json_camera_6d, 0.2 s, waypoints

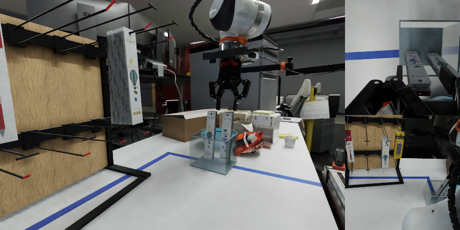R 188 -25 608, -10 100 -2, -80 -6 60, 53. Camera 267, -2 -99 -13
{"arm": {"position": [0.188, -0.025, 0.608], "rotation": [-0.593, -0.076, -0.802, -0.800, -0.063, 0.597], "gripper": 0.053}}

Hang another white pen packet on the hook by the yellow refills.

{"arm": {"position": [0.189, -0.013, 0.613], "rotation": [-0.589, -0.073, -0.805, -0.803, -0.060, 0.593], "gripper": 0.054}}
